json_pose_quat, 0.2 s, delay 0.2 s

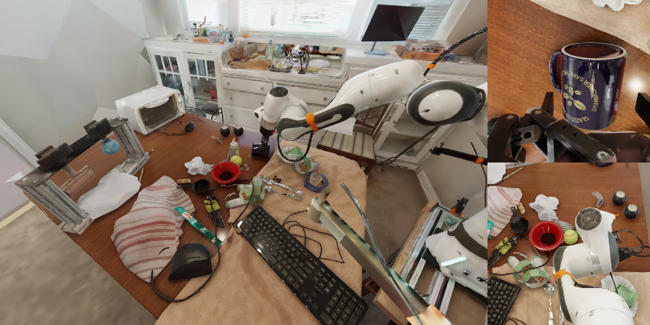R 805 155 96, 30 -12 -95, -64 71 -29, 88. Camera 255 718 677, 58 -45 -68, -62 -79 0
{"arm": {"position": [0.805, 0.155, 0.096], "rotation": [0.116, -0.366, 0.917, -0.113], "gripper": 0.088}}

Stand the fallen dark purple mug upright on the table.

{"arm": {"position": [0.822, 0.154, 0.060], "rotation": [0.118, -0.378, 0.911, -0.112]}}
